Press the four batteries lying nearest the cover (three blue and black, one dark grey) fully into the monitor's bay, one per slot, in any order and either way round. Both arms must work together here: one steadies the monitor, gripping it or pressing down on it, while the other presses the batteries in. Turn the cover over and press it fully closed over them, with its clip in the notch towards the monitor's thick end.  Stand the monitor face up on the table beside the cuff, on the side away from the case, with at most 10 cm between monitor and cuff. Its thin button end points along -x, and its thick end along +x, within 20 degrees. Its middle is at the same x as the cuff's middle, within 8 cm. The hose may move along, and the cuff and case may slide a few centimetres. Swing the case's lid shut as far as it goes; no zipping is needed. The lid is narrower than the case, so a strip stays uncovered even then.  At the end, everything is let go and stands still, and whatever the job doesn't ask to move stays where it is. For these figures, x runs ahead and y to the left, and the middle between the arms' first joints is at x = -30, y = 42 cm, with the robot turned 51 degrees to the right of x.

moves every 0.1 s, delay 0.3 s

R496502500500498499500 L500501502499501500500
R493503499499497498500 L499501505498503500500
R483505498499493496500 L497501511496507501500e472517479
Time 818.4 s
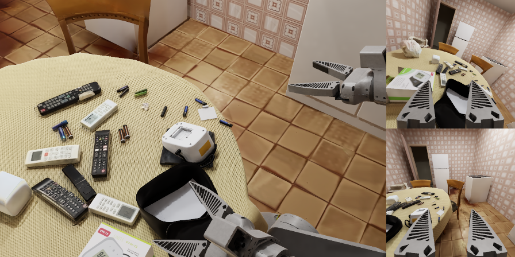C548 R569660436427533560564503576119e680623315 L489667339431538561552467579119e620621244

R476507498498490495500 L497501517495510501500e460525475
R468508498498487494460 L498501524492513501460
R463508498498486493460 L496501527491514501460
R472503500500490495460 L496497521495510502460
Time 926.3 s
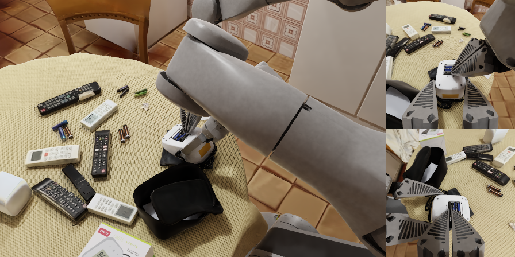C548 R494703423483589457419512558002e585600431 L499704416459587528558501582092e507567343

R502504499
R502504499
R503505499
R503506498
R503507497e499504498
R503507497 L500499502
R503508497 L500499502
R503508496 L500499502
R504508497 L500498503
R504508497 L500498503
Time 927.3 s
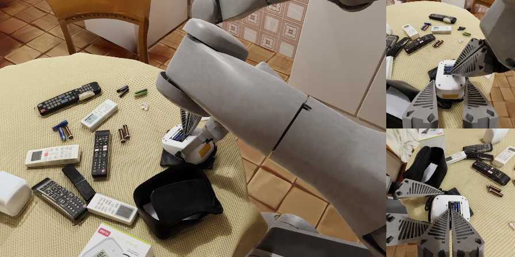C548 R494703423483589457419512558002e585600431 L499704416459587528558501582092e507567343

R504507498 L500498504
R504507498 L500498504
R504507498 L500498504
R504507498 L500498504
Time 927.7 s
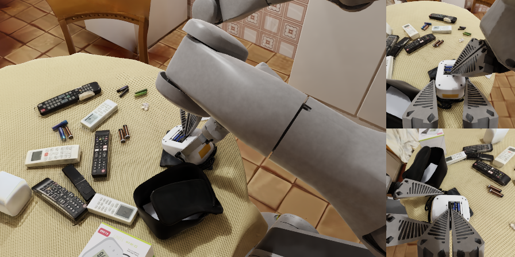C548 R494704422482589457419512558002e585601431 L499705415459587528557501582092e507567343

R504507498 L500498504
R504507498 L500498504
R503505498499499498499 L500498504
R502503499 L500498504
R501499499e495504495 L500498503
R499495500 L500498503
R498493500 L500498503
R497493500 L499499502
R498497500
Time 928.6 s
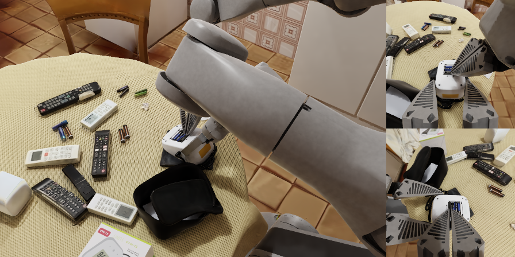C548 R494703423484589456419514557001e584602430 L499704416459587528557501582092e507567343

R499501500e497502497
R500504498
R503508499
R503506501
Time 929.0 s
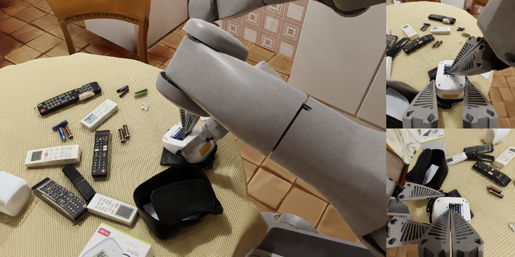C548 R493701422484588456419514557000e583602429 L500704417459587529558500582092e507567343

R502506501
R502507501
R502507501
R503508501
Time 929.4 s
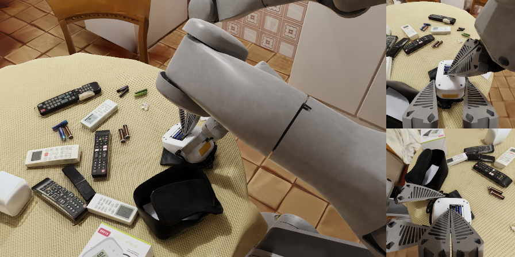C548 R493702421484588456419514557000e583603429 L499704417459587529558500582092e507567343

R503508501
R504509501
R504508502
R504508502
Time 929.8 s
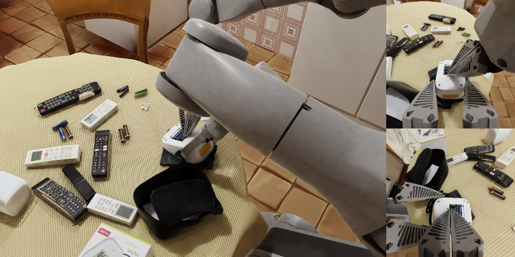C548 R493703421484588456419514557000e583603429 L499704416459587528558501582092e507567343

R504507502
R504507502
R504507502
R504507503
R504507503
R504507502
R503502503
R501497503
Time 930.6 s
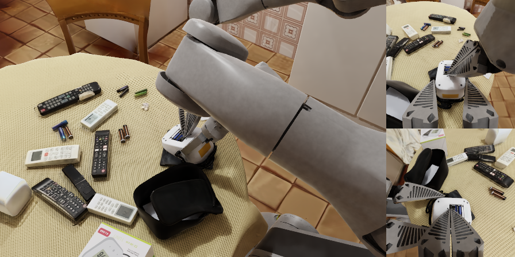C548 R493703421484588455419514557000e584603429 L499704416459587528558501582092e507567343

R499491505501504498500e500491503
R498485506501507498500e503483508
R498485509501514498536
R502489512501518498536 L501501498
R506492513501520498524 L500501498
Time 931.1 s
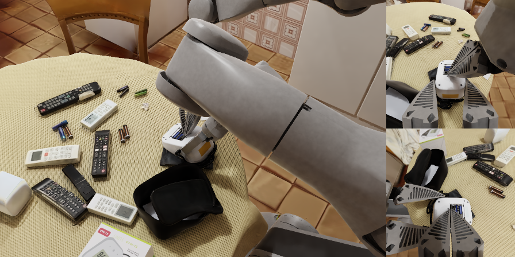C548 R493702421484589456421515559000e584601430 L499704417459586529557500582092e507567343

R506493513502521498500 L500501498
R507493513502520497500
R507493513501520497500
R506494513501520497500
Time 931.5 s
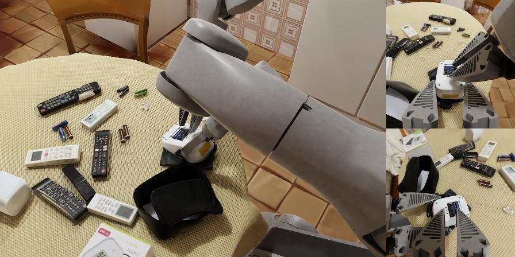C548 R494699424476590462439516577035e590592437 L499704417459586529558501582092e507567343

R508495513502520497500
R508496513502520497500
R509497513502520497500e514507506
R509499512502519497500e513511505
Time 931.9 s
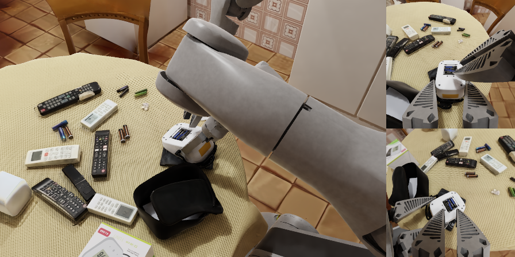C548 R496697428470591472464517592035e596588441 L499704416459586529558501582092e507567343

R515507510500519496500
R513506510500520496500
R511503511501520496500
R510503510502519497500
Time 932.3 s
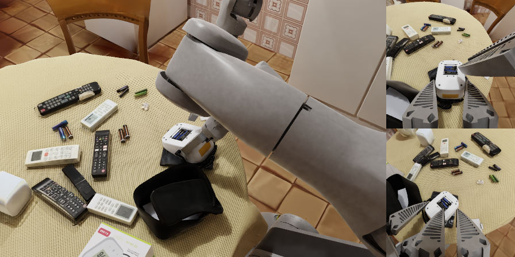C548 R497695433466592483493515599035e601589443 L499704416459586529558501582092e507567343

R508502510502519498500
R507501510501519498500
R506501511501519497500
R506501510501520497500e505509500
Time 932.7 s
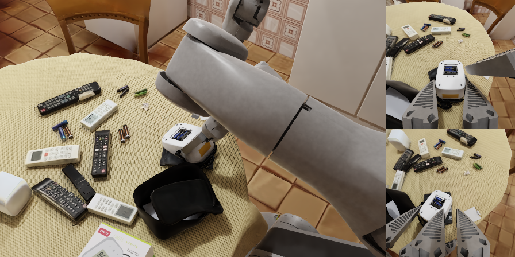C548 R501696437467594494522514597035e604592444 L499704416459586529558501582092e507567343

R507502510501520498500e505509501
R509506509501519498500
R508506510501519497500
R508509509501520497500
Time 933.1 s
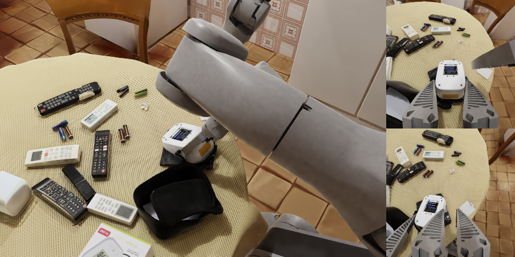C548 R503695441470595505549511587035e606593445 L499704416459586529558501582092e507567343

R507512507501520497500
R507513506501519497500e491496497
R506512506501519498500e488494497
R500504510503519499500
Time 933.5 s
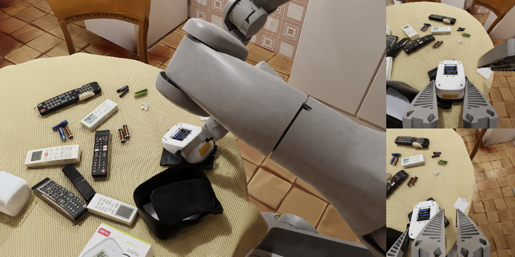C548 R506698445476596514572508569035e607595444 L499704416459586529558501582092e507567343

R502506508502517498500
R504508504501511498500
R504507504501509499500
R503505504500509499500
